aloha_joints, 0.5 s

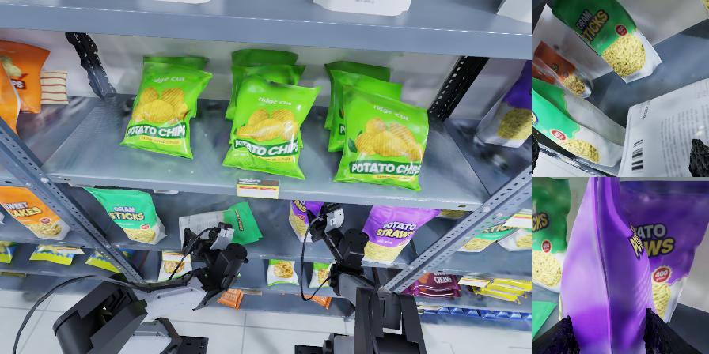R joints -3 82 22 59 -31 -1, 383 -167 196, 89 46 -3, 46 -89 2, 39. L joints -42 77 22 23 -78 14, 293 187 151, 79 60 -13, 35 -61 -71, 93. Camera -79 -20 865, 66 2 -75, 6 -100 3
[-0.734, 1.350, 0.390, 0.398, -1.358, 0.249, 0.99, -0.059, 1.428, 0.388, 1.023, -0.548, -0.018, 0.42]

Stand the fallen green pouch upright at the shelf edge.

[-0.895, 1.434, 0.534, -0.008, -1.282, 0.237, 1.00, -0.059, 1.428, 0.388, 1.023, -0.548, -0.018, 0.00]
